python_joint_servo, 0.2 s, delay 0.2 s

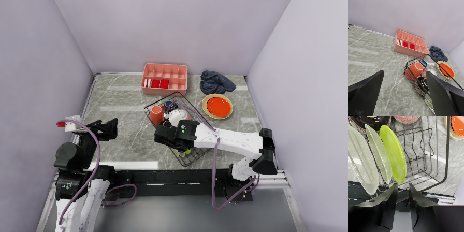R joints 73 92 83 -77 36 44, 152 -64 189, 58 -11 -80, 34 -87 36, 24. L joints -6 8 35 -26 1 -24, 184 271 303, 99 -12 3, -12 -90 41, 86. Camera -126 10 857, 51 -2 -86, -1 -100 2
right.servo_j([1.275, 1.610, 1.449, -1.336, 0.633, 0.776])
right.gripper.move(0.024)
left.servo_j([-0.112, 0.137, 0.609, -0.449, 0.009, -0.411])
left.gripper.move(0.086)

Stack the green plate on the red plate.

right.servo_j([1.271, 1.605, 1.440, -1.334, 0.632, 0.775])
right.gripper.move(0.026)
